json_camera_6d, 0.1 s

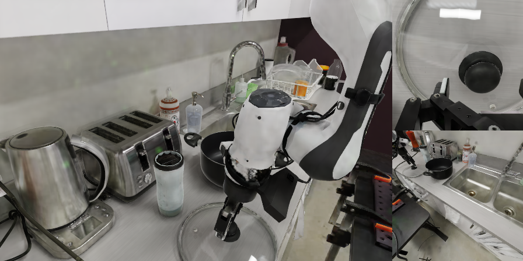R 77 229 578, -14 84 52, -51 38 -77, 87. Camera 703, 2 -89 -46
{"arm": {"position": [0.077, 0.229, 0.578], "rotation": [0.846, 0.373, -0.381, -0.515, 0.384, -0.767], "gripper": 0.087}}

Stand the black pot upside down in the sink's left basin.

{"arm": {"position": [0.085, 0.196, 0.569], "rotation": [0.847, 0.370, -0.382, -0.514, 0.385, -0.767], "gripper": 0.088}}
